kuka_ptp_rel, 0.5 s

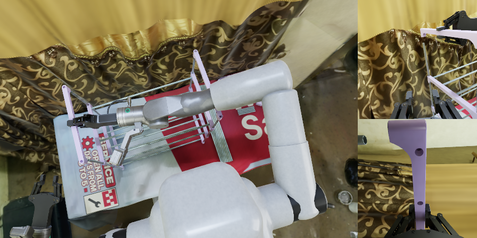R joints 101 6 -113 -95 11 5 -23, 353 308 531, 14 99 -1, -2 2 100, 13. L joints 65 12 -65 -120 -60 -8 -62, 222 427 463, 94 -33 6, -33 -94 -8, 30. Camera 121 44 1231, 23 -6 -97, -25 -97 0

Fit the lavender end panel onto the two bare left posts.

R: PTP_REL {A1 -1.09, A2 0.28, A3 0.82, A4 0.17, A5 -1.00, A6 0.09, A7 0.80}
R: GRIP(0.0)
L: PTP_REL {A1 1.35, A2 0.60, A3 0.45, A4 0.00, A5 -0.79, A6 -1.25, A7 0.68}
L: GRIP(30.4)
